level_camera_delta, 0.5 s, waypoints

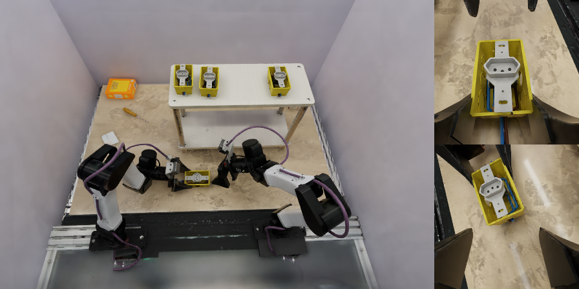R 26 900 387, -87 46 15, 31 29 90, 85. L -87 952 381, 98 18 0, 0 -1 -100, 60. Camera 983, 2 87 50, 100 -3 0

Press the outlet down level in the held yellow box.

R507513495536466524501 L500500500500500500460
